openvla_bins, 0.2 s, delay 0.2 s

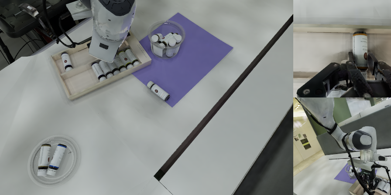R -133 -171 691, -23 4 97, 87 -44 23, 23. Camera 558, 0 -45 -89

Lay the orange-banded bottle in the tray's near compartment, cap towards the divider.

128 127 126 128 128 128 199
